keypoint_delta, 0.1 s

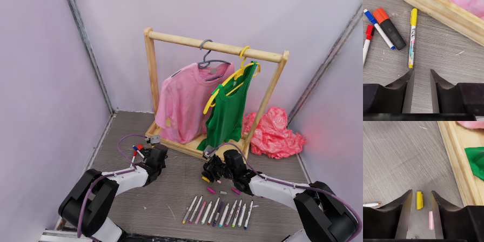R 124 782 419, -66 54 53, 60 -5 80, 32. L -112 798 481, -9 59 80, 99 -4 13, 28. Camera 864, 1 73 69, 100 -1 0

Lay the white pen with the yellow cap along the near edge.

R500500500497502497502501504 L492509517510499501501499502
